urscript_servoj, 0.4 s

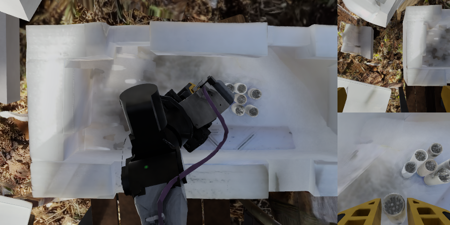R joints 14 110 57 -16 34 54, 390 -149 89, 42 -47 -78, -73 -68 2, 21. L joints 14 77 98 -83 5 12, 275 200 389, 48 2 -88, 1 -100 -1, 93. Camera 442 -113 869, -10 3 -99, 0 -100 -3
servoj([0.2368, 1.9138, 0.9871, -0.2804, 0.5923, 0.9401]) # right
rq_move(198) # right
servoj([0.2376, 1.3486, 1.7187, -1.4512, 0.0946, 0.2061]) # left
rq_move(0) # left

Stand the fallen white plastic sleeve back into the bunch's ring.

servoj([0.3300, 2.1376, 1.1050, -0.4318, 1.0172, 1.4434]) # right
rq_move(227) # right
